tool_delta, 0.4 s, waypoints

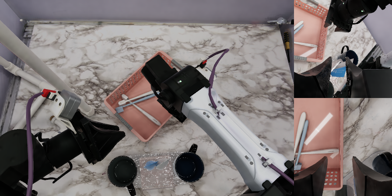R 92 615 194, 29 91 30, 72 0 -69, 45. L -74 470 90, 77 26 58, 61 -57 -55, 24. Camera 756, 0 94 34, 100 0 0

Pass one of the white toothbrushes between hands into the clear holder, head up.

R505476504523504448486 L500500500500500500501
